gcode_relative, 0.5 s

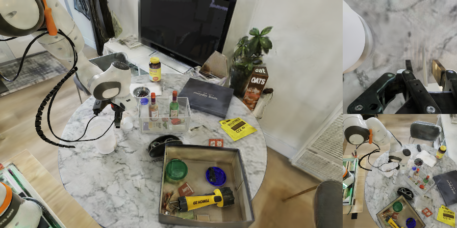R 500 127 27, -14 14 -98, 75 66 -1, 35. Camera 133 -465 742, 59 41 -70, 59 -81 3

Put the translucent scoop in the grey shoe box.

G91 G1 X-0.4 Y-0.5 Z-0.3 A0.0 B0.0 C0.0 S31.1
